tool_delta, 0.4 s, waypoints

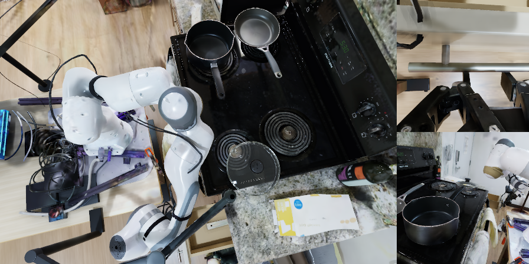R -116 1054 -143, 37 93 -1, 23 -11 -97, 44. Camera 961, 0 96 29, 100 0 0

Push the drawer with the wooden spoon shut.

R591502529504519503501
